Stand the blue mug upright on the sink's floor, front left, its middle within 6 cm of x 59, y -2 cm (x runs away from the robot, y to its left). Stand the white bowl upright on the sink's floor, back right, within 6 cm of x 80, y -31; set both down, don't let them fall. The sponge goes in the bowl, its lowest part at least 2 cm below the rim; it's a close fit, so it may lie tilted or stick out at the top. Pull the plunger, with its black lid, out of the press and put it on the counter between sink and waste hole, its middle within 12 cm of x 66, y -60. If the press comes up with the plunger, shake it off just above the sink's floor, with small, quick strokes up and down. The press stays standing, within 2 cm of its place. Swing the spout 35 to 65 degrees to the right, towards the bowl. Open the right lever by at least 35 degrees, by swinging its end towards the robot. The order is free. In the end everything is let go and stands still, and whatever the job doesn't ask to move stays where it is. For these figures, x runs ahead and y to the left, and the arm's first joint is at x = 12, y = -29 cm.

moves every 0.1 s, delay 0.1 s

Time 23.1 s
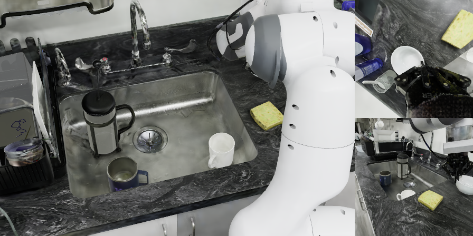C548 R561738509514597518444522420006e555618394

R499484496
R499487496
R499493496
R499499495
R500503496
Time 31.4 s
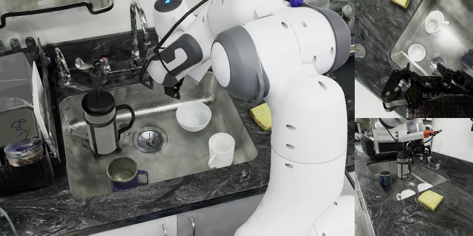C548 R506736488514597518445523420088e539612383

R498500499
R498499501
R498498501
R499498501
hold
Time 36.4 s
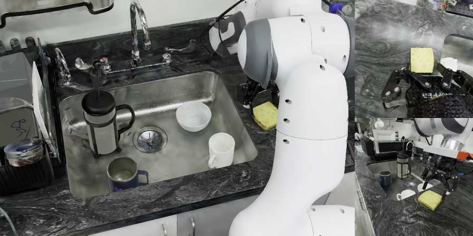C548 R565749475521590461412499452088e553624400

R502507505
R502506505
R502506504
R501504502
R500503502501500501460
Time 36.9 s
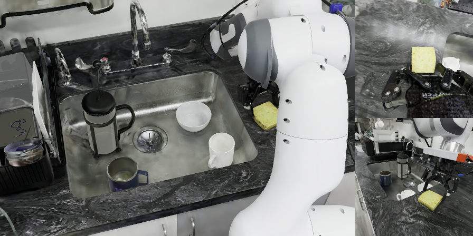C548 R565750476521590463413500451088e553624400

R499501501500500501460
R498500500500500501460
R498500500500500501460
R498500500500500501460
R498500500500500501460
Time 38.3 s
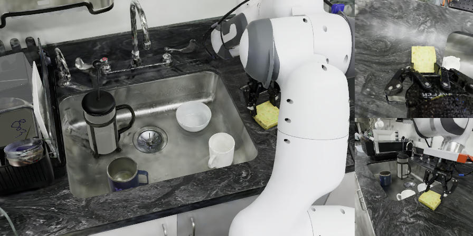C548 R565749477521591464412500452066e554624400

R500464497
R500474496
R500485495
R500492495497499500490
R501495494497499500490
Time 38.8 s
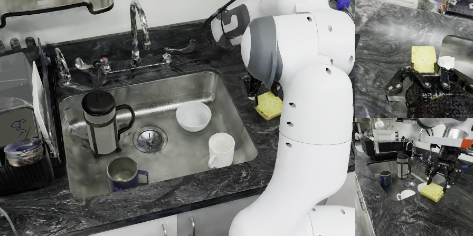C548 R565741478521591465412502452066e554620396

R501495495497499500490
R501495497
R500495499
R500496500
R500497501
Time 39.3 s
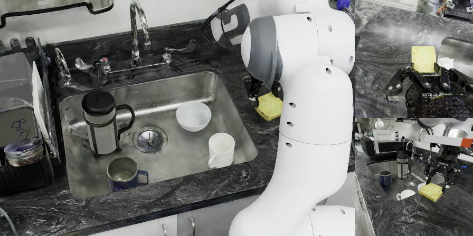C548 R565740476521590463412501452066e554620396

R500498501
hold
hold
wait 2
R487500506503500502490
R474499512506500504490
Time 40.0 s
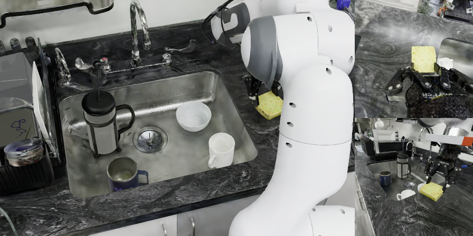C548 R565739477521590463413500451066e553620396

R463498519509501506490
R457498523512501507490
R456498524513502507490
R456499523513503506490
R457499522513503506490
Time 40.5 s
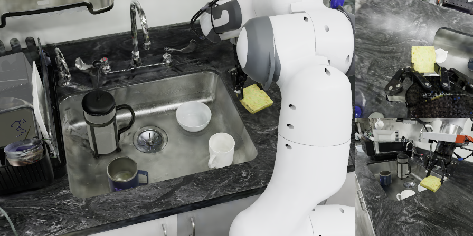C548 R552738483516595472414499449066e551619395

R457500521513503506490
R457500520513503507490
R457500519512504507490
R457500518512504507490
R458500518512504507490
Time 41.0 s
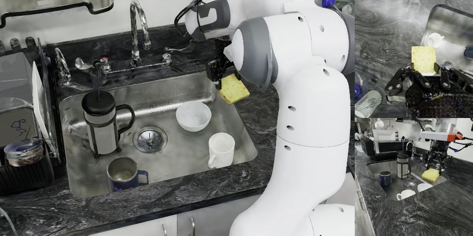C548 R535736493508599487415500448066e548619394

R458500519512504507490
R458501519512504507490
R458505518512504507490
R458510518512504508490
R462521517511504507490
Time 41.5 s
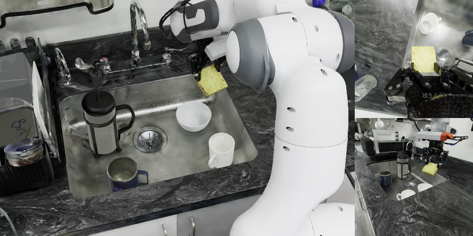C548 R521734500501600499415501448066e546619395

R466532516510504507490
R475543513507504505490
R482550510505504504490
R490554507503504503490
R495555506503504503490
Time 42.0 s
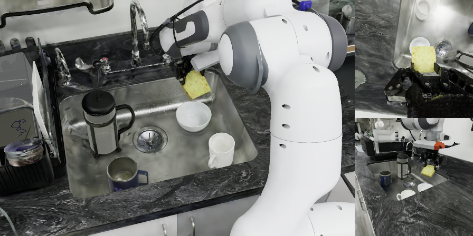C548 R510744504496600508415501448066e543623398

R498554505502504502490
R499553505502504501490
R500552505502504501490
R501552507503504501490
R501546509503504500490
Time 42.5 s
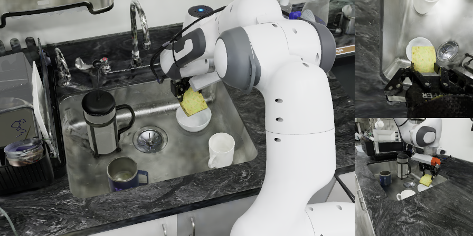C548 R509762503494600508415499448066e542631404

R501541510503503500490
R500531510503503500490
R500523510503503500490
R500515510503503499490
R501510510503503499490
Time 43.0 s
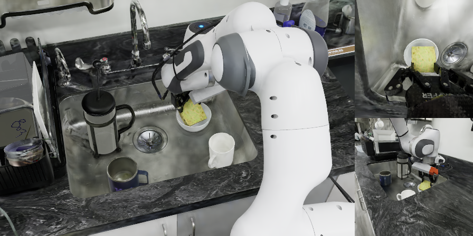C548 R509773503493599508414498448066e542638408

R501508509503503499490
R501507508503503500490
R501508507502503500490
R501508507502503500490
R501507506502503499522
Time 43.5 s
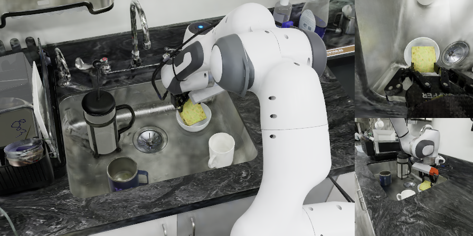C548 R509774504494599509414499449066e541638409

R501506504502502500522
R500503502501501500522
R500500501500500500515
R500498500500500500507
R500498500
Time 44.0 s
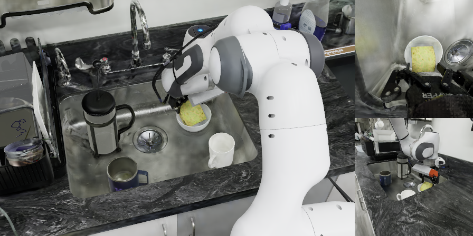C548 R509776505494599511413500451088e541640410

hold
R501499498
R501499498
R501499498
R501499498
R501499498
R501476498
R500453498
R501432499500500500460
R501419498501500501460
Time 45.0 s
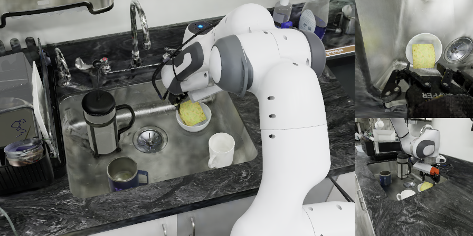C548 R509771507494599512413501451087e541638408

R500415496501500502460
R500417492502500503460
R499420490502500505460
R500423490502500505460
R500425491502499505460
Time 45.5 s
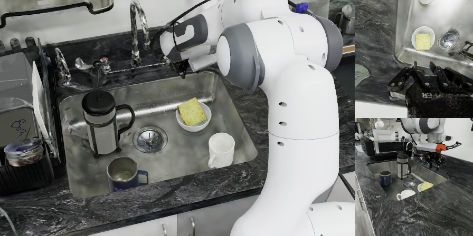C548 R509737513493598519412503452038e544623398

R500425492502498505462
R500448489500498504471
R500471487499497503480
R499491487498497503490
R498502488497497503500
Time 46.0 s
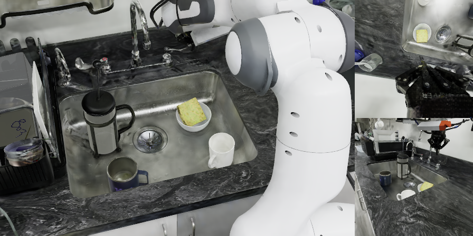C548 R509718514491597523412503453000e546616390

R498504488497497503500
R498502490498496503500
R499500492499497502500
R500498495
R500496496
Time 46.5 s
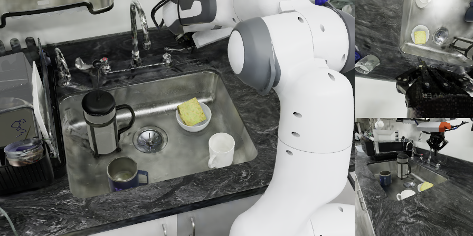C548 R509720512488597521413500451000e546615390

R499496498
R499497499
R500499500
hold
hold
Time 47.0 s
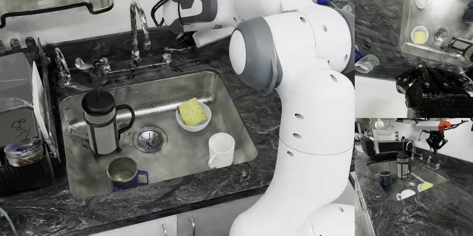C548 R509718511488597521413500451000e547614389

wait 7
R499497514506498496500
R498493528513496491500
R497489540518494487500
R494489546521493486500
R492493551519494488500
R492498555516496491500
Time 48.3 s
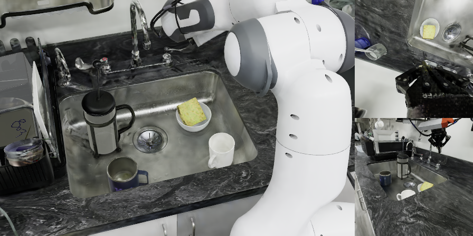C548 R510715519497593536418518446000e545615390

R494504559511498494500
R496509561508499496500
R496516560505500497500
R496522556504500498500
R495531543503500498500
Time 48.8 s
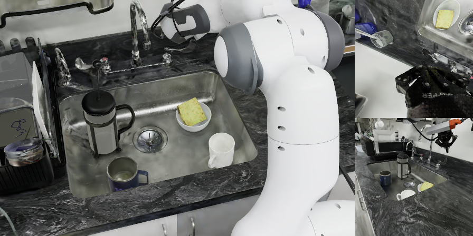C548 R510715534501589545420528446000e542623397

R496537531502499498500
R496539521501499497500
R496539516502499498500
R495526514503499498500
R495515513503499498500
